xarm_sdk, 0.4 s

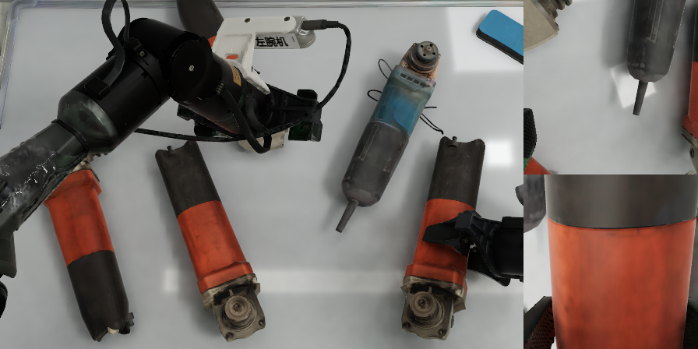R 227 -236 58, 26 64 -72, -25 -68 -69, 67. L 330 -8 205, 12 -44 -89, -23 -89 40, 92. Camera 3 2 886, 37 1 -93, -1 -100 -1
right.set_servo_cartesian([227.2, -236.3, 57.6, -136.4, -1.0, -21.1])
right.set_gripper_position(568)
left.set_servo_cartesian([329.9, -8.4, 204.8, 155.6, -11.7, -9.3])
left.set_gripper_position(779)

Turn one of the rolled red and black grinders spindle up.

right.set_servo_cartesian([218.9, -251.9, 53.0, -136.3, -0.5, -23.3])
right.set_gripper_position(681)
left.set_servo_cartesian([338.9, -43.7, 201.7, 153.7, -8.7, -9.8])
left.set_gripper_position(778)
